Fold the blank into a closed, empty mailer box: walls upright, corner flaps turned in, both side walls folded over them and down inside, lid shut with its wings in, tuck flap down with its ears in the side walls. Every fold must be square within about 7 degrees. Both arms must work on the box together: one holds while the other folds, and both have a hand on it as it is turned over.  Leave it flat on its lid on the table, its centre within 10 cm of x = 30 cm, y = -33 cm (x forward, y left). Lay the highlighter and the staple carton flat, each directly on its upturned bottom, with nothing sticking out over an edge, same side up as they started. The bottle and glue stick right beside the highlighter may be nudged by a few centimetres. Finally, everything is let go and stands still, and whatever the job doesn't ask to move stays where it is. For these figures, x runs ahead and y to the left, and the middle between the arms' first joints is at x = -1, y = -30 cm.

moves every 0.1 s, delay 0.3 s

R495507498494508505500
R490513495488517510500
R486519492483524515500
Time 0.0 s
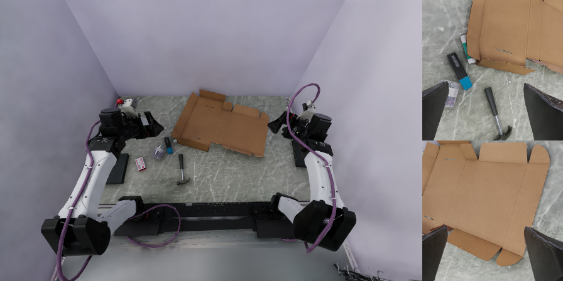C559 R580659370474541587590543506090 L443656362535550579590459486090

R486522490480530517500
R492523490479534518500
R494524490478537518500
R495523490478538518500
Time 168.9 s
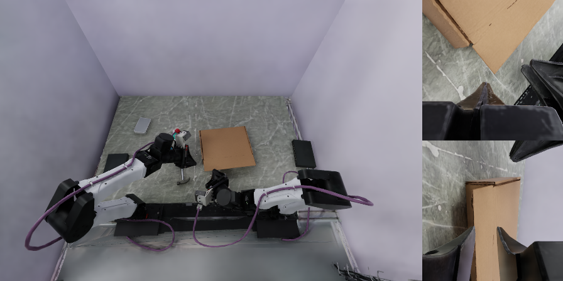C559 R508692324440538570493410543026 L489687336573559534567444452000

R516502506508505499500 L518493538503503503500
R512496505507504500500 L517495537503503504500
R510495504505503500500 L516494534502503504500
R510500510505503498500 L517494537503503504500
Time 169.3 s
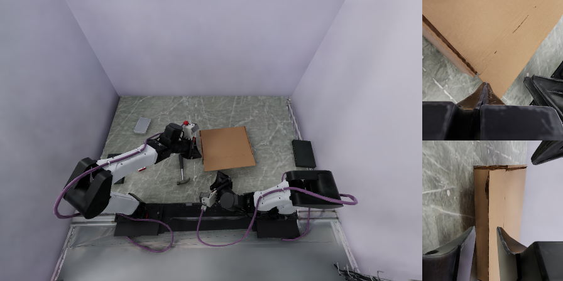C559 R513697324443536574493408539026 L494687346572562532568447449000

R511505516504503496500 L517495538502503504500
R510507517504503495500 L514496534502503504500
R509507520503502495500 L514501534502503505500
R505507520503500496500 L512504531501503505500
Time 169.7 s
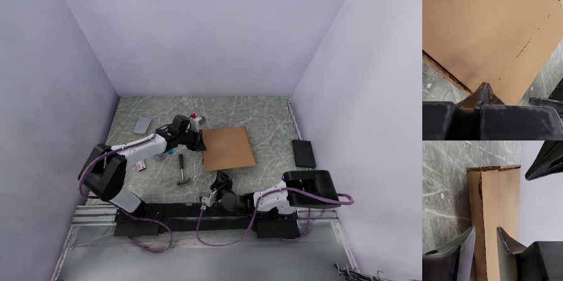C559 R512695325442532575497407537026 L500687356571564530568450446000

R503509522502499496500 L509514525501502504500
R502509523502498496500 L504525517
R499502517502497497500 L499527507
R497494511502497499500 L499522507
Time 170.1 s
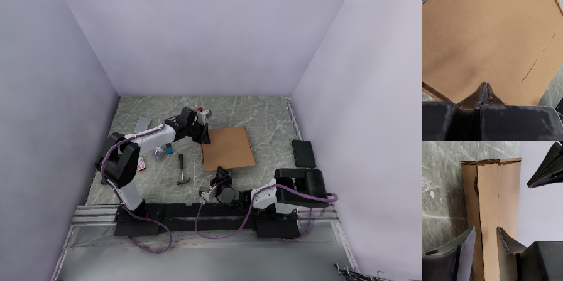C559 R513698331446532578497407536026 L506689366570566529568453443000

R496488505502497499500 L499513507
R496485504502498499500 L500505508503499499500
R499483505 L499505506
R502486505502500497500 L498505505
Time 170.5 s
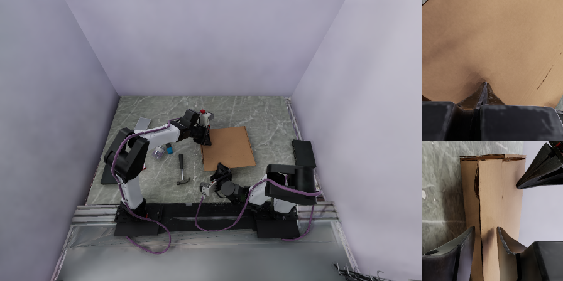C559 R513700336446533578495407536026 L506696367569568527568454443000

R505490505502500495500 L498505505
R505492504501500494500 L497505504
R505494504501500495500 L497505504
R505494504501500495500 L497505503
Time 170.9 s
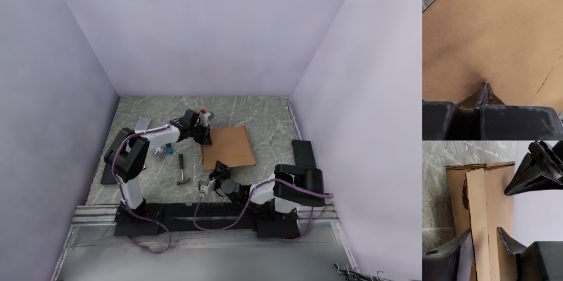C559 R511695336444530577498406535026 L507696368569566528567454442000

R498498503501500495500 L497505502
R492500502501500495500 L497505501
R490500502501500496500 L497505501
R490503501501500495500 L497505500
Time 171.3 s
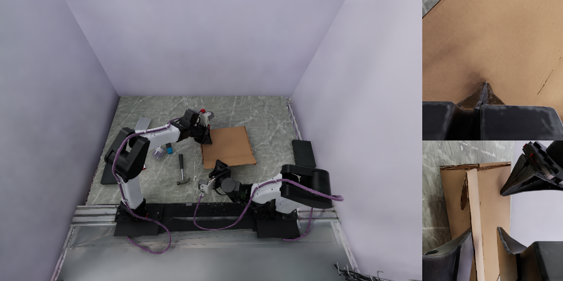C559 R511693337444531577497407535026 L507696368570565529567454441000

R494505500501501495500 L497505500
R494504499501501495500 L497505500
R498504500501501495500 L498504500
R500503501501502496500 L497504500
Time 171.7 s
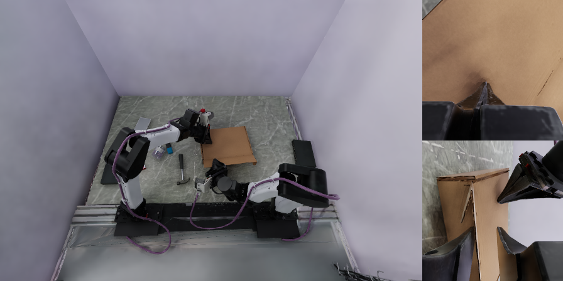C559 R506692337443530577497406535026 L507696369570565529567454441000

R501504501501503495500 L497505500
R499504501501503495500 L498504500
R499504500501503496500 L497504500
R503504501501503496500 L497504500
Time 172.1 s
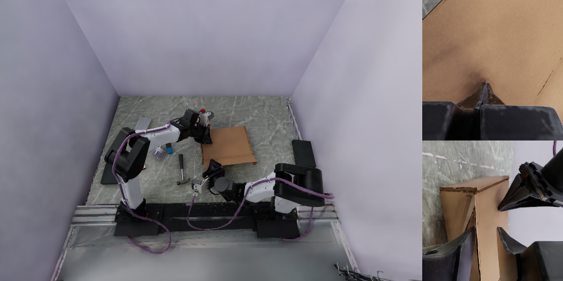C559 R503692337442531576497406535026 L507696369570565529567454441000

R507504502501503496500 L498504500
R508503502501504496500 L498504500
R508503503501504496500 L497505500
R508503503501503496500 L497504500
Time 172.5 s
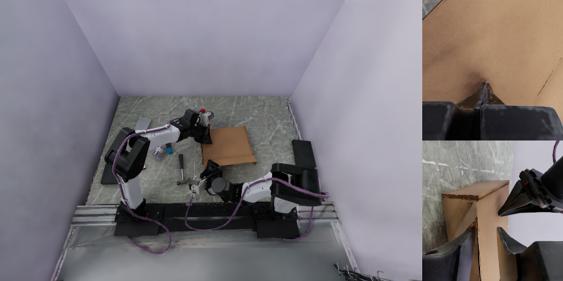C559 R501692336442531576496406535026 L507696369570565529567454441000

R506503502501503497500 L497504500
R505502501501502498500 L498504500
R504502501 L498504500
R502502500 L497504500
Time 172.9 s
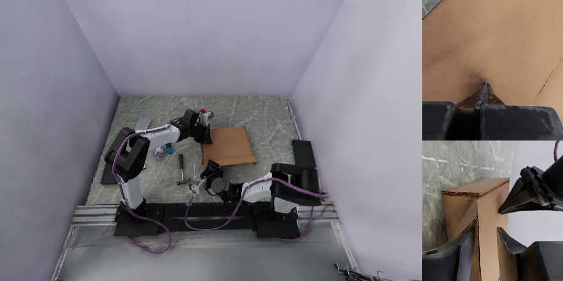C559 R502692337444531577495406535026 L507696369570565529567454441000

L497504500
L498504500
L497505500
L497504500
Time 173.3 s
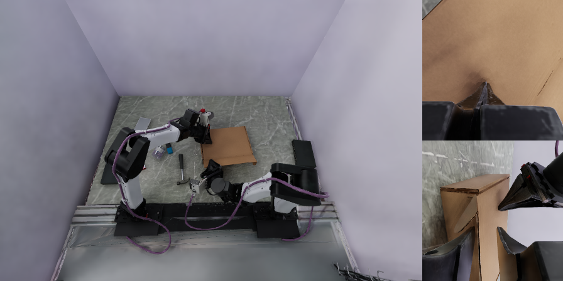C559 R503693337446531578495406534026 L507696369570565529567454441000

L498504500
R499499499500499500530 L498504500
R498498499500499500530 L497505500
R497498499500499500522 L497504500
R496497499 L497504500
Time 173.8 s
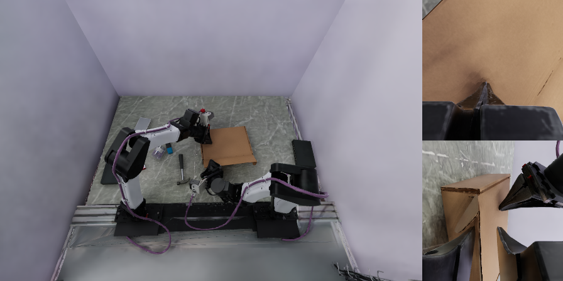C559 R503693337446531578495406534030 L507696369570565529567454441000

R493500497 L497504500
R491503495 L498504500
R488505494 L498504500
R486504495 L497504500
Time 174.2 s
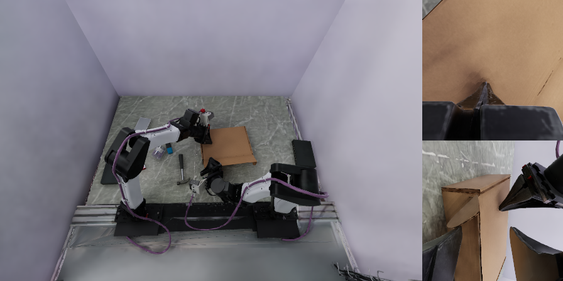C559 R503693337446532578494406534056 L507696369570565529567454441000

R486500497500501503500 L497504500
R486496499500502505500 L497504500
R488494500500502505500 L497504500
R490494500500502505500 L497505500
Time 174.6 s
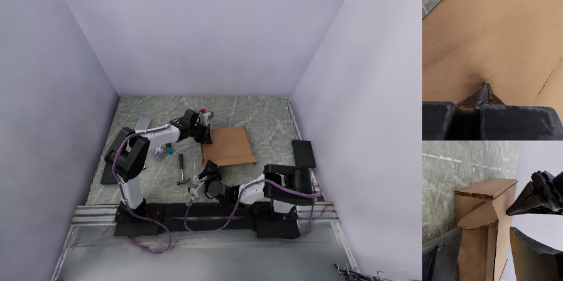C559 R501697334446534577489407534056 L507696369570565529567454441000

R493494501500502505500 L497504500
R494494501499502505500 L498504500
R495494502499502505500 L498504500
R495494501499501505500 L498504500
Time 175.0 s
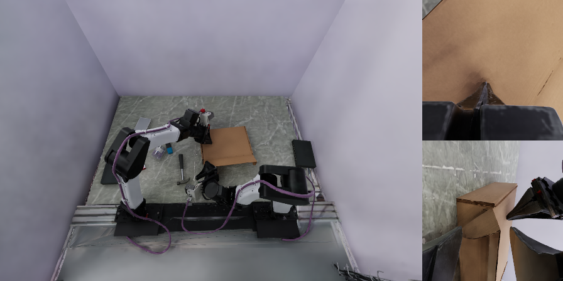C559 R498697334446534577489406534056 L507696369570565529567454441000

R502494501500501504500 L497504500
R508494501500501504500 L497504500
R517492501499499504500 L497504500
R524491501499498505500 L498504500
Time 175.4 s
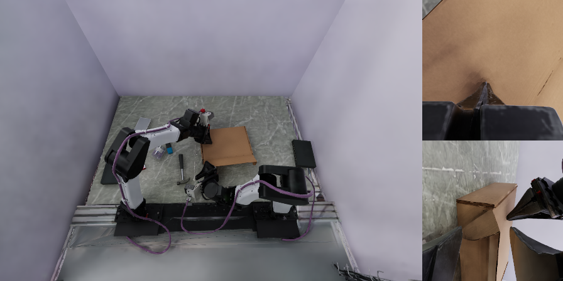C559 R498697334446533577490406534056 L507696369570565529567454441000

R523487500498496506500 L498505500
R512487501499496506500 L497504500
R507490500499495505500 L497504500
R506494499499494504500 L497504500
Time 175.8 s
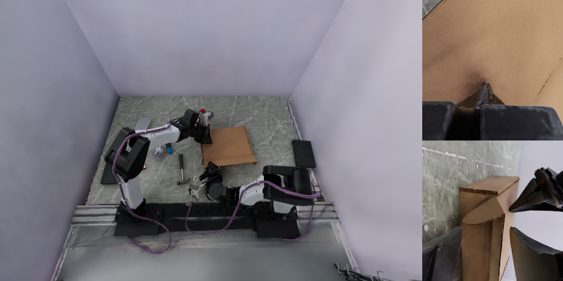C559 R505696333446534577491407534056 L507696369570565529567454441000

R508495499499494502500 L497504500
R508493500499495503500 L498504500
R505491499499495503500 L497505500
R506494499499495502500 L497504500
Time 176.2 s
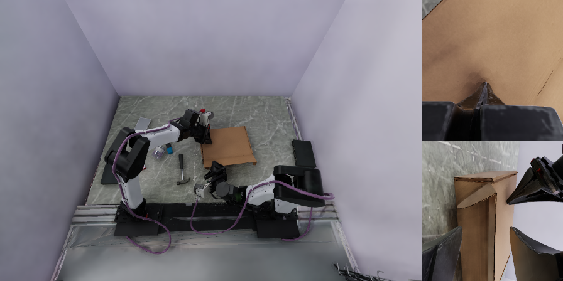C559 R508695333444534575492407536056 L507696369570565529567454441000

R508497499499495501500 L497504500
R506500499500495500500 L497505500
R504501499500496499500 L497505500
R500500498500496499500 L498504499
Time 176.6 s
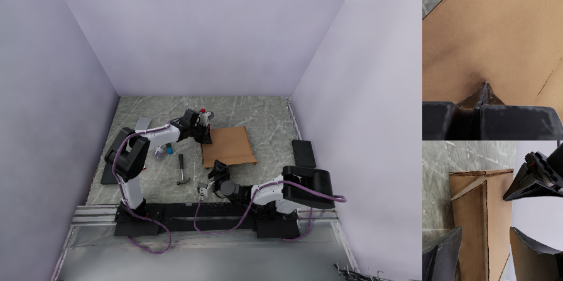C559 R510693334441531574496407536056 L507696369570565529567454441000

R499498499500496500500 L498504500
R499498499500497500500 L497504500
R499498499500497500500 L497504500
R500498500 L497504500
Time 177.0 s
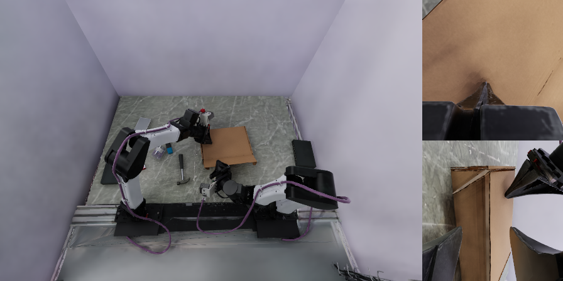C559 R511694333441532574494407536056 L507696369570565529567454441000

L497505500
L497504500
L497505500
L497504500
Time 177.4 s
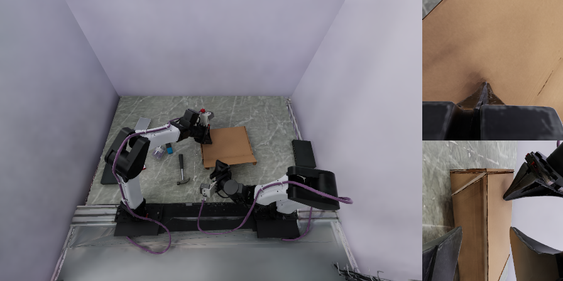C559 R511693333439532572494407536056 L507696369570565529567454441000

L497504500
L498504500
R496501502498494501500 L498504500
R492501504496488502500 L497504500
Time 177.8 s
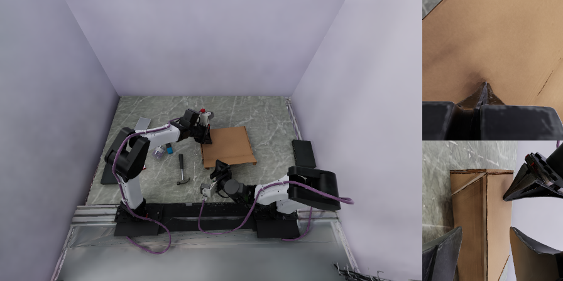C559 R511693333438532572494407536056 L507696369570565529567454441000

R488500506494483503500 L497504500
R482498504493478504500 L497504500
R478498501493475504500 L497505500
R476500498493473503500 L497505500
R474501496493472504500 L497504500
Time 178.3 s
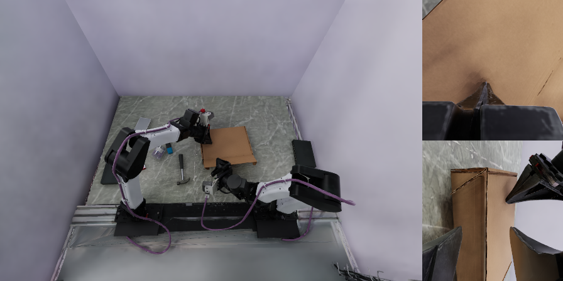C559 R511693336433534566492408539056 L507696369570565529567454441000

R472498496493471504500 L498504499
R468496494495477504500 L497504500
R466495492497484503500 L497504500
R471497490498489502500 L497504500
